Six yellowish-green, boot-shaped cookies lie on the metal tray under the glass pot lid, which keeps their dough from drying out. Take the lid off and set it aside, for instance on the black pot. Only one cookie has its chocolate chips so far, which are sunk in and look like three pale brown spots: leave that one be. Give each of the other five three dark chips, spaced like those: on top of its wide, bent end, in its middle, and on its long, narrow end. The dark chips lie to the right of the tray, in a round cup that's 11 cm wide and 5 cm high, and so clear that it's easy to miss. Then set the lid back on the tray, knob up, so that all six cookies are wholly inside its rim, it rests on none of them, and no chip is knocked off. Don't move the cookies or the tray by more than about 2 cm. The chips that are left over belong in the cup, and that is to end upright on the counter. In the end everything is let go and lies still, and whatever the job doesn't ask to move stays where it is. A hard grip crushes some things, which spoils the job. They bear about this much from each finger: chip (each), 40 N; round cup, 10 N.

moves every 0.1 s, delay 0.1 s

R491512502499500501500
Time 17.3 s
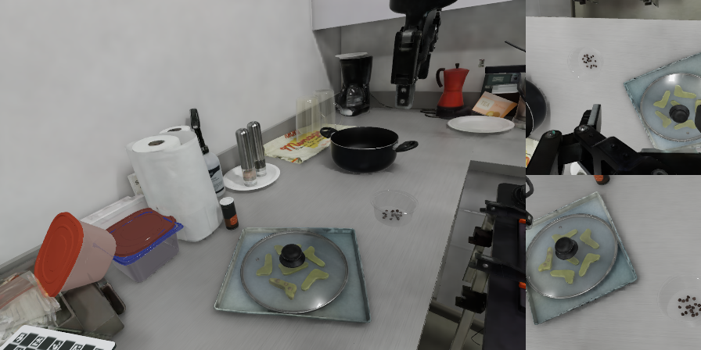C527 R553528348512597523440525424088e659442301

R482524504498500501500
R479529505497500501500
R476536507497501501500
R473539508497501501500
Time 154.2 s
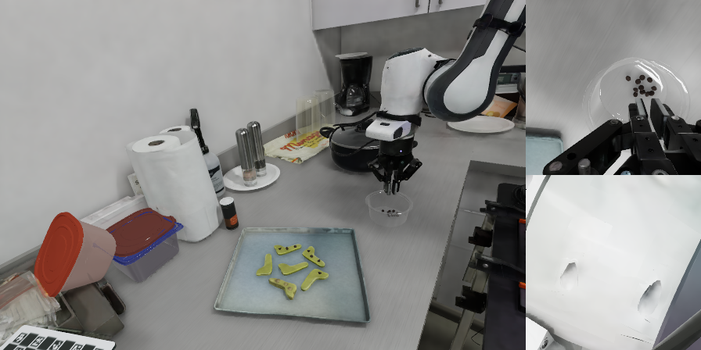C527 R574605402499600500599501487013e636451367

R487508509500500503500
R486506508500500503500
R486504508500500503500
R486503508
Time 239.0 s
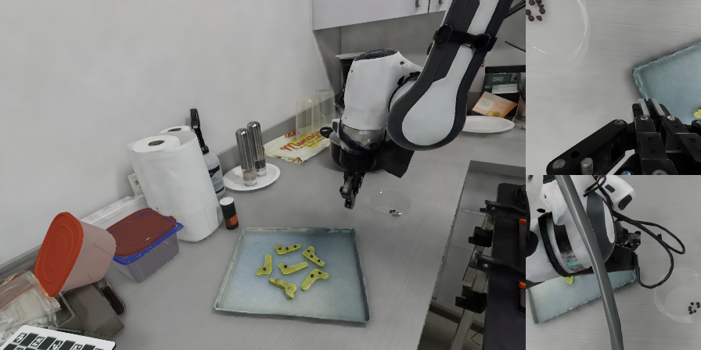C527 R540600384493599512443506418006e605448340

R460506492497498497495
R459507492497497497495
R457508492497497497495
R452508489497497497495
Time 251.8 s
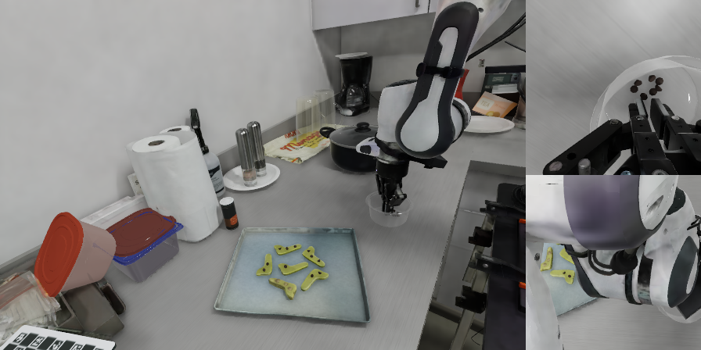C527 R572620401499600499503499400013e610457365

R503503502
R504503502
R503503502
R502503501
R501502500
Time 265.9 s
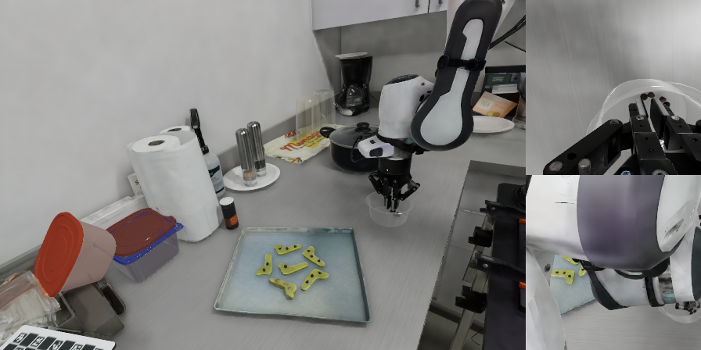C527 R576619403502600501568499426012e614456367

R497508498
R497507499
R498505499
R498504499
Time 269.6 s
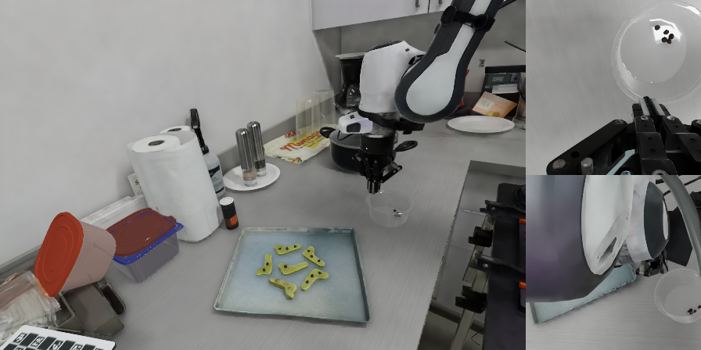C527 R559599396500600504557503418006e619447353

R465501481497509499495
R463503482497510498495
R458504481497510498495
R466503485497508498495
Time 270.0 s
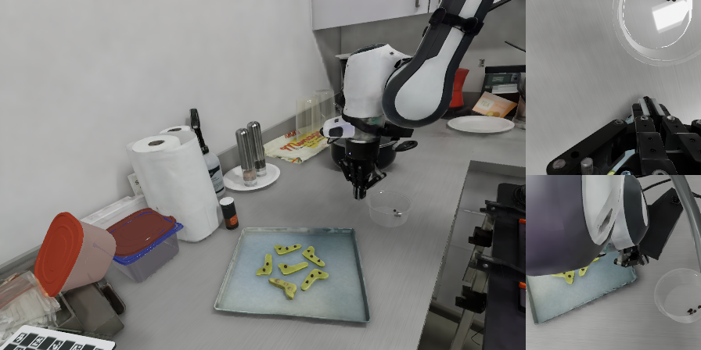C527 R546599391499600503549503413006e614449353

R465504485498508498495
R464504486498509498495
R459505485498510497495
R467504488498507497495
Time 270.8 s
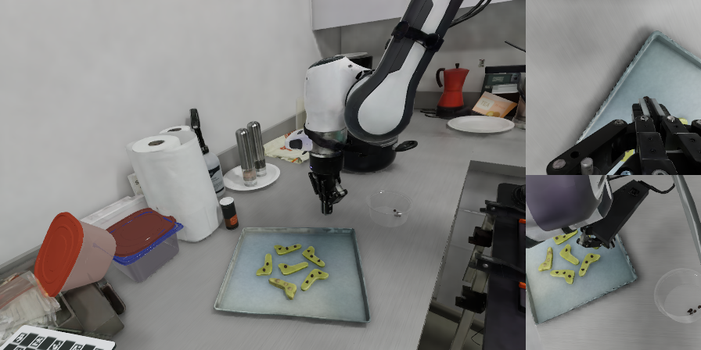C527 R525602383499600501536502407006e603455355

R465505488499507497495
R464505489499508497495
R459505488499509497495
R467504490499508497495
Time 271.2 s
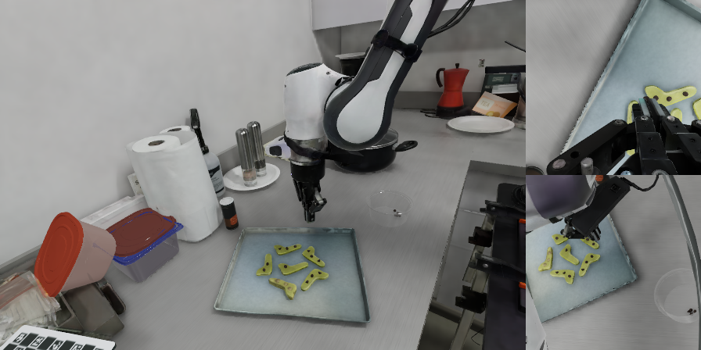C527 R513603378498600501527501404006e596459354

R465505489499508498495
R464506489499508498495
R459506487499509497495
R467505489499507497495
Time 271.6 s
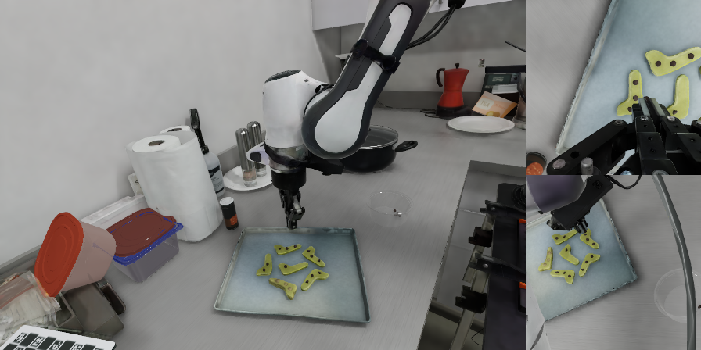C527 R502604375498600501520502402006e590464354

R465509488498508497495
R466513488498508497495
R466516489498509497495
R471515490498507497495
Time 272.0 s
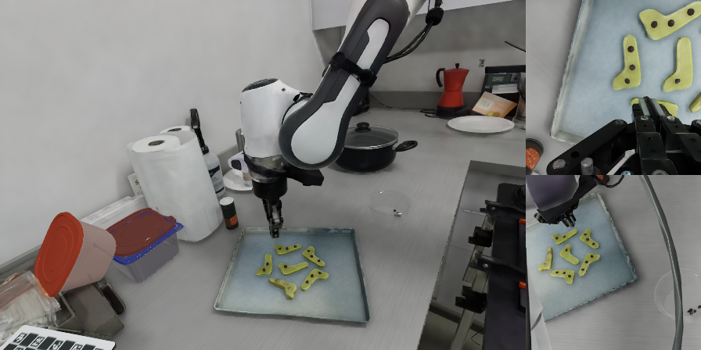C527 R491607371498600501512501401006e584470353

R480518493498505497495
R490519496498503497495
R496519499498502497495
R499517500499502497495
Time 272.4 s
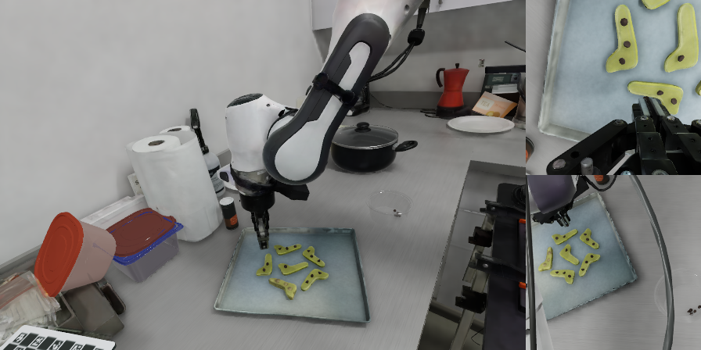C527 R486613369498600501509501400006e580476352

R499513499
R499511498
R498509498
R498508498
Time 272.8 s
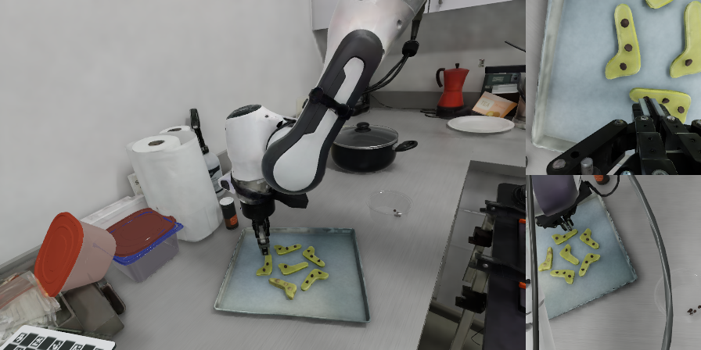C527 R486617370500600501508501400006e578479353

R498509499
R498507499
R498504499
R498502499
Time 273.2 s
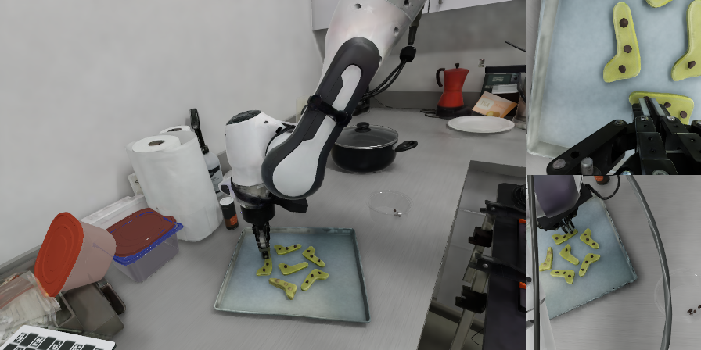C527 R486620369500600500508500400006e577481353

R498500499
hold
hold
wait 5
R501500500499500500514
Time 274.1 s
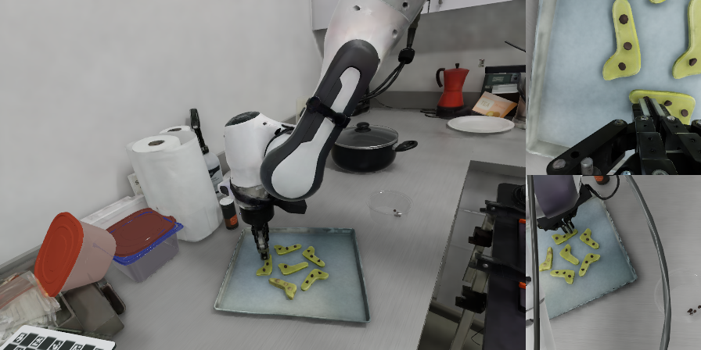C527 R486620369500600501508501400006e576481353

R501499500499500500507
R501498499499500500507
R500496499
R500492499
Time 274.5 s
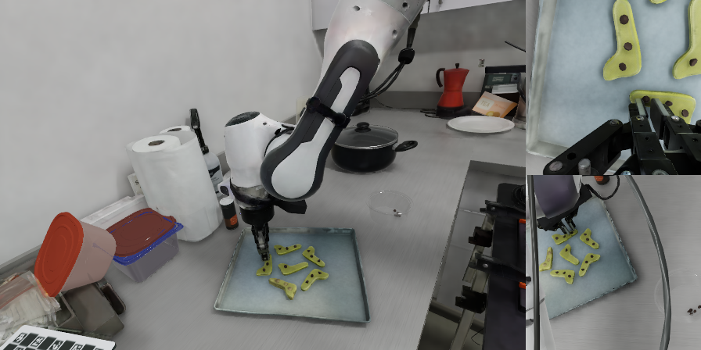C527 R486620369500600501508501400012e576481353

R501488499
R506471500
R512455501
R527454505499503499500
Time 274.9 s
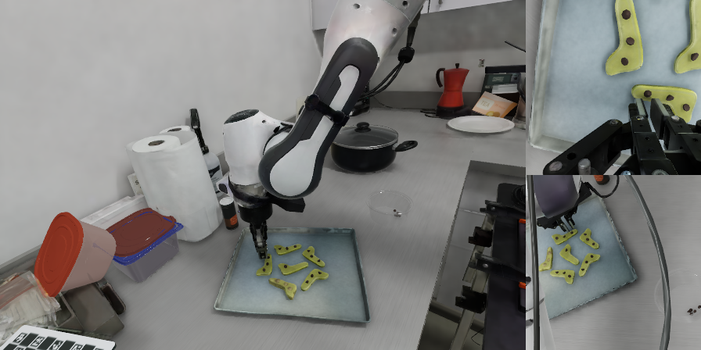C527 R484617370499600501507501400013e577480353

R543458508498506498500
R556468510498508498500
R563478510498509498500
R564484510498509499500
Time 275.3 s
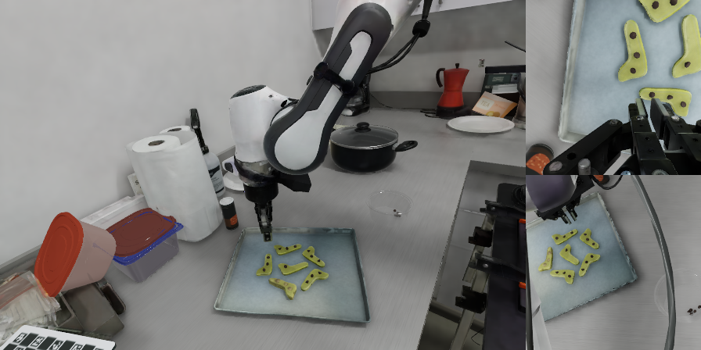C527 R491608374499600501502501400013e583472352

R562487509499510500500
R546489504499507501500
R545489504500507501500
R546488505500507501500
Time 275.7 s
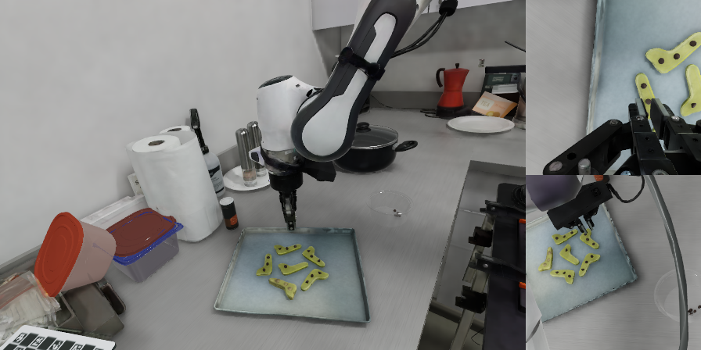C527 R506606379501600500492500400013e590464354

R551488508500509501500
R542488506500507501500
R543488507500507502500
R545488507500507502500
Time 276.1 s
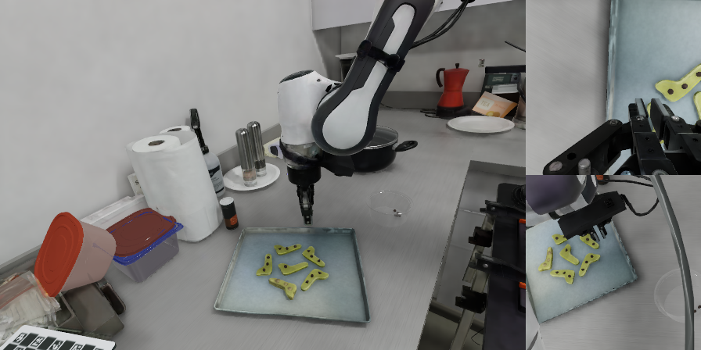C527 R516606382502600500485500401013e595460354

R550488508500508502500
R541489505500506502500
R542488506500507502500
R544488506500507502500
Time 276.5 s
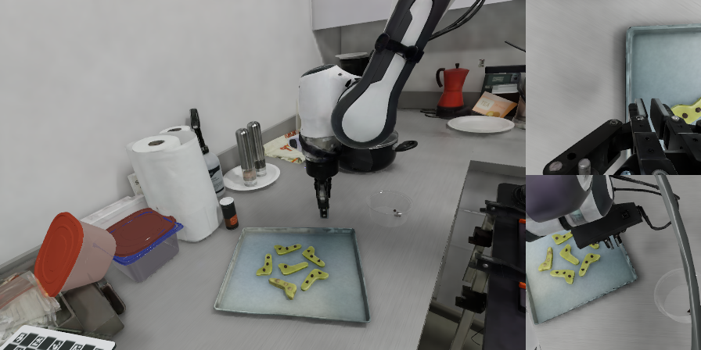C527 R527605386501600500478500402013e600457354

R549488508500508501500
R540489505500506501500
R541488506500506502500
R542488506500506502500
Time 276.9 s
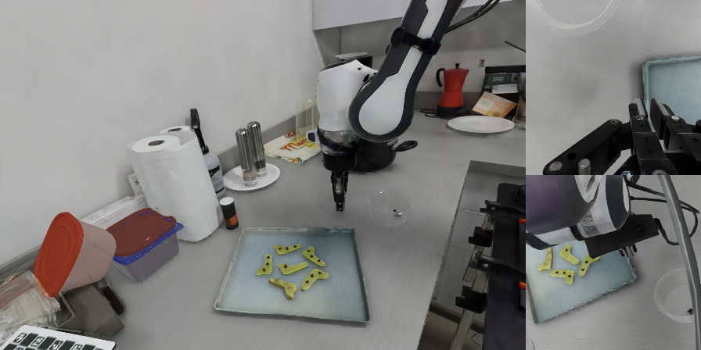C527 R538604390502600500470500405013e605453353

R548488508500507502500
R539489505501505502500
R541489506501504502500
R542488506501504502500
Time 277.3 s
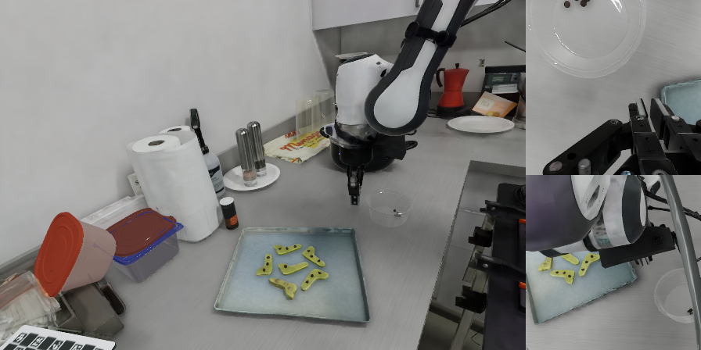C527 R549603393502600499461500408013e610451353

R548488508500506502500
R538489506500503502500
R540489507501504502500
R539490506501504502500
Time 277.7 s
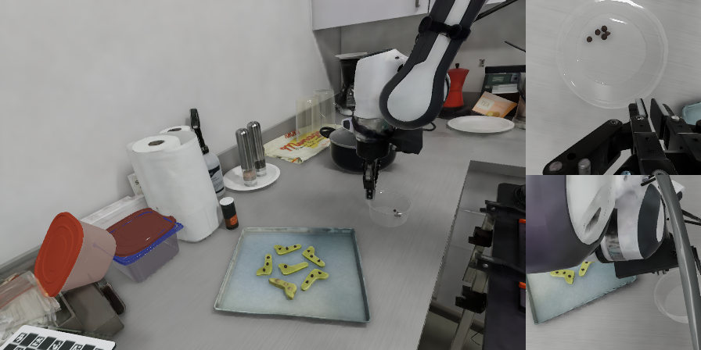C527 R559603397501600499454500411013e615448353

R540490506501504502500
R538491505501503502500
R529497503
R521502500501500501500
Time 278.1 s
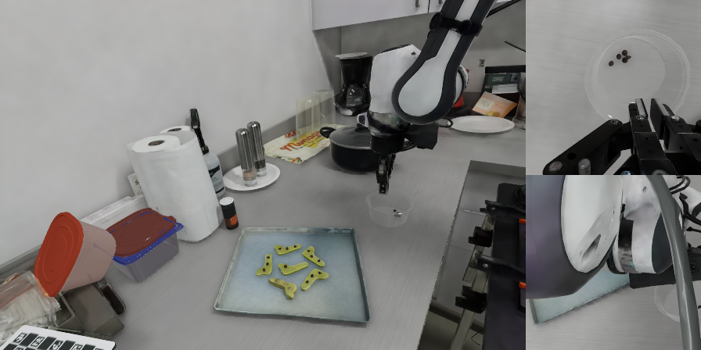C527 R569602400501600499448500414013e618447352

R514506498
R510508497
R508509498
R507510499501498501500
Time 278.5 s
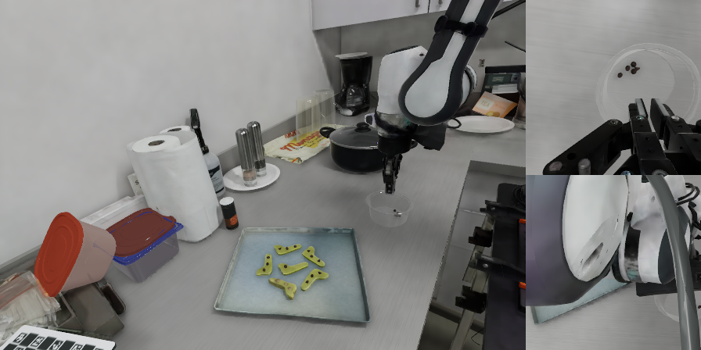C527 R573604401501600499446500416013e619447353

R507510499
R507510499
R506508499
R505505499501497501500
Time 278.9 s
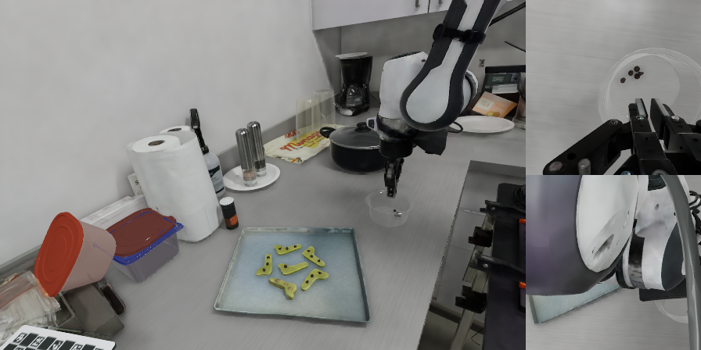C527 R574607401501600499445500416013e618448355

R504503498501497501500
R503501498501497501500
R503500498501497501500
R503499498501497501500
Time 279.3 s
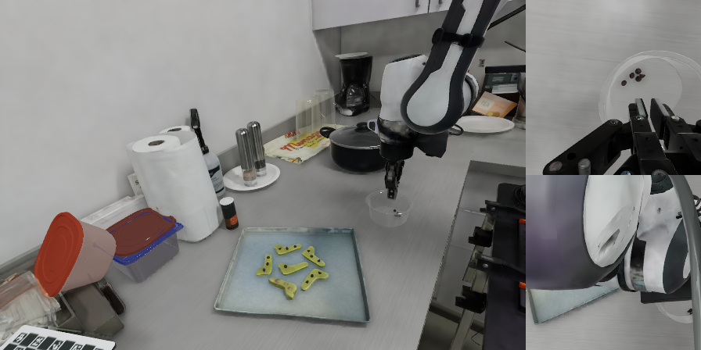C527 R575608401501600499445500416013e617449356

R503499498501497501500
R503499498501497501500
R503499499500497501500
R502498499
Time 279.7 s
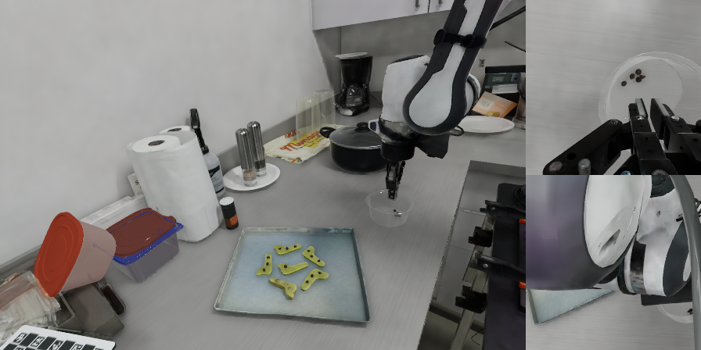C527 R575608401500600500447500415013e617449356

R501498500
R499498500
R499498499
R499498499
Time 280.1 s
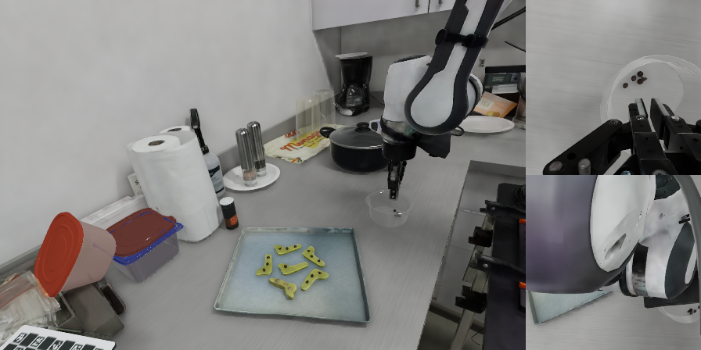C527 R576608401500600499448499415013e618449356

R500498499
R500498500
hold
hold
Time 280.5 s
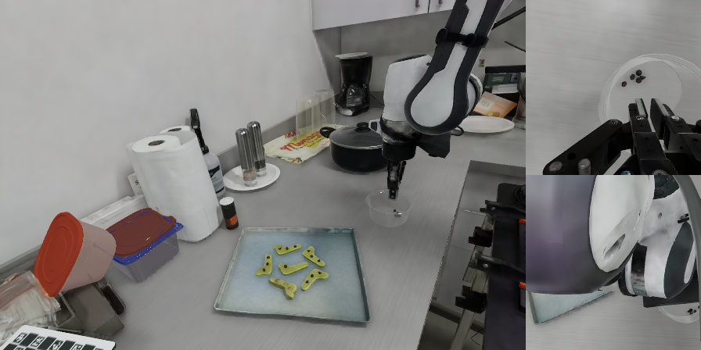C527 R575608401499600500448499415013e618449356

hold
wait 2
R500504499500494499500
R500508499500488499500
R500512499500481499500
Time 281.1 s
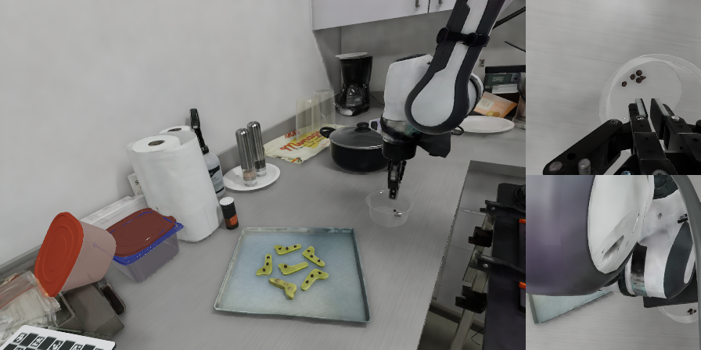C527 R575607401500600500450500413013e618449356

R499517499500478500500
R499522500500481500500
R498527501500485500500
R497529502500491500500
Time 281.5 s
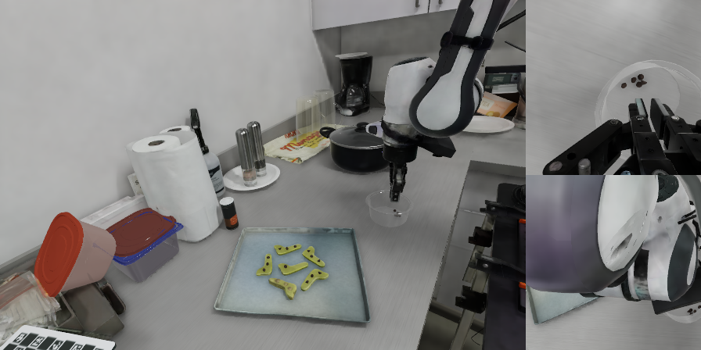C527 R576610400500600500467500406013e618450358

R497528504500494500500
R497523506500497500500
R496521507
R496519507
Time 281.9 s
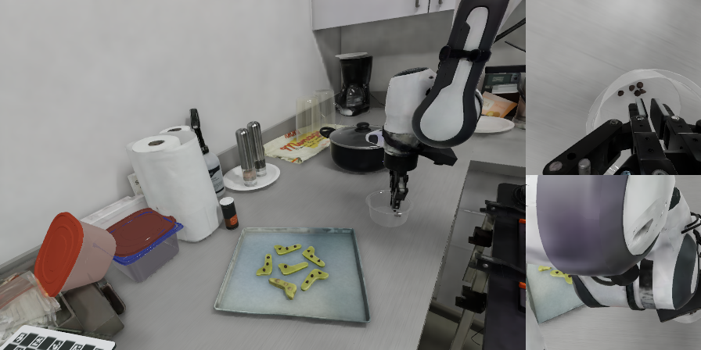C527 R576615398500600499472499404013e615453362

R496516507
R496515507
R496515506
R496515506
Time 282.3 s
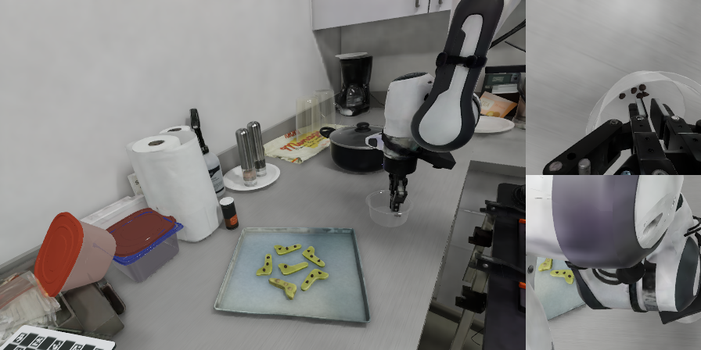C527 R576617399500600499472499404013e614454363

R496515505
R496514505
R496513505
R496512505
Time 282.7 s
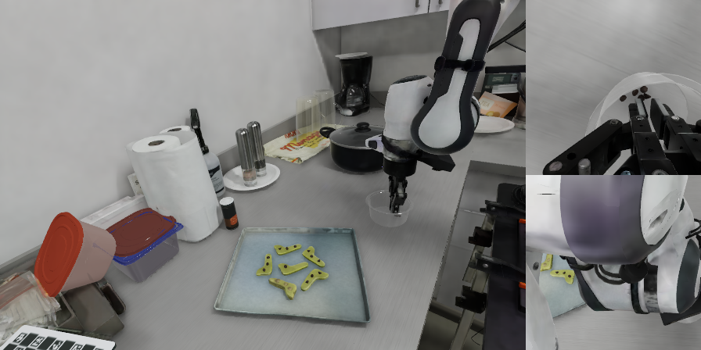C527 R576618399500600499472499404013e613455365

R496511505
R497510505
R498509505
R498509505
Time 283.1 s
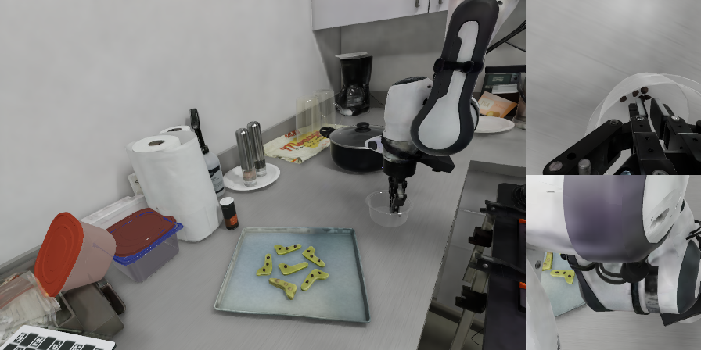C527 R576619399500600499472499404013e613456365

R499509503
R498508503
R498507503
R498506503
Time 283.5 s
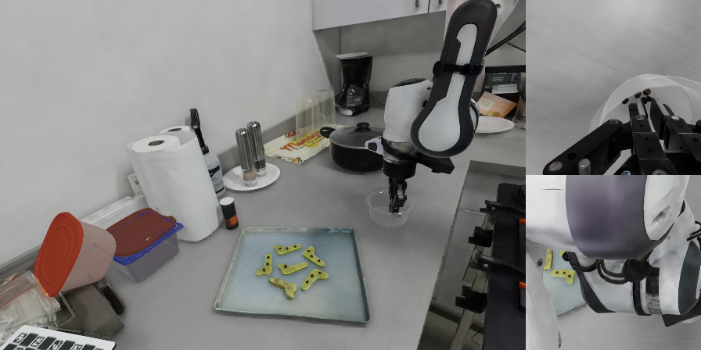C527 R576620399500600499473499404013e612456366

R498505503
R498505502
R499504501
R499503500
